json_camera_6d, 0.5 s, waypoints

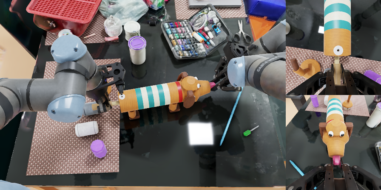R 242 -32 896, -55 48 68, -18 -86 47, 20. L -116 30 871, 18 44 88, 18 86 -47, 21. Camera 854, -2 -48 -88
{"right": {"position": [0.242, -0.032, 0.896], "rotation": [-0.818, -0.138, -0.558, -0.175, -0.864, 0.471], "gripper": 0.020}, "left": {"position": [-0.116, 0.030, 0.871], "rotation": [0.966, -0.248, -0.075, 0.184, 0.861, -0.475], "gripper": 0.021}}

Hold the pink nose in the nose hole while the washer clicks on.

{"right": {"position": [0.244, -0.032, 0.896], "rotation": [-0.818, -0.138, -0.558, -0.175, -0.865, 0.470], "gripper": 0.000}, "left": {"position": [-0.115, 0.030, 0.872], "rotation": [0.966, -0.248, -0.073, 0.185, 0.861, -0.474], "gripper": 0.000}}
